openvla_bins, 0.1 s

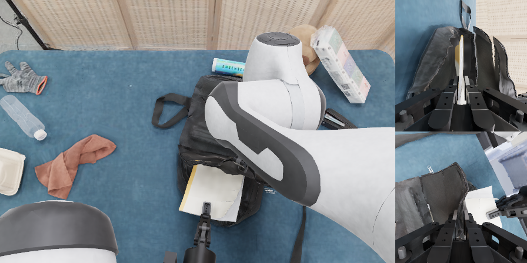R 114 77 710, -5 69 72, -52 60 -61, 7. L 22 206 767, 14 -75 64, 5 -64 -76, 8. Camera 884, 0 -36 -93

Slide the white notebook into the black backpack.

128 128 128 128 128 128 1 132 120 134 124 128 130 0
